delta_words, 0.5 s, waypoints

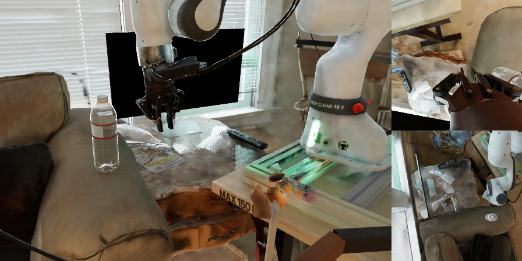R -83 300 814, 9 100 1, -84 9 -53, 28. Camera 781, 0 36 93, 100 0 0

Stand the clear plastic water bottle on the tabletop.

R left 71 up 140 near 15 ccw 1 tipleft 5 open 34
